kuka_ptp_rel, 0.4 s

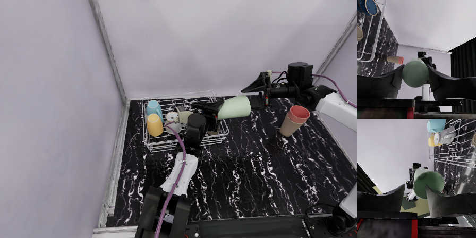R joints 21 106 97 -15 -51 78, 393 11 337, 26 93 -25, -18 -21 -96, 62. L joints -20 74 42 28 9 -97, 376 108 292, 88 -47 -7, 13 8 99, 68. Camera -115 290 836, 64 -3 -77, -5 -100 0

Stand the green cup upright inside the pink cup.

R: GRIP(62.5)
L: GRIP(26.5)
